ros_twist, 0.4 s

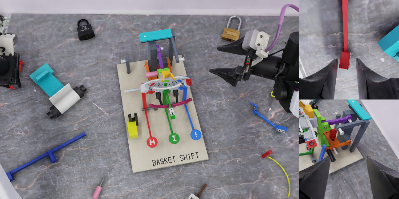R 429 -165 211, 37 92 -11, 91 -33 24, 60. L 457 461 25, 32 -1 -95, -4 -100 -1, 29. Camera 5 6 868, 42 1 -91, 0 -100 -1

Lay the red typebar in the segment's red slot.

right_twist: {linear: {x: 0.000, y: 0.000, z: 0.000}, angular: {x: 0.00, y: 0.00, z: 0.00}}
right_gripper: {position: 0.060}
left_twist: {linear: {x: -0.002, y: 0.007, z: 0.002}, angular: {x: 0.00, y: 0.00, z: 0.03}}
left_gripper: {position: 0.000}
